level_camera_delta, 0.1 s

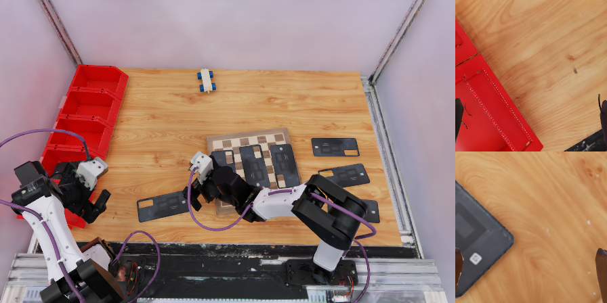R -91 922 402, -77 40 50, 54 0 84, 91. L -374 867 334, 30 80 53, 79 11 -61, 91. Camera 992, 1 87 49, 100 -1 0

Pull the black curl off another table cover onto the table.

R525479517500532506501 L541518499508528496501
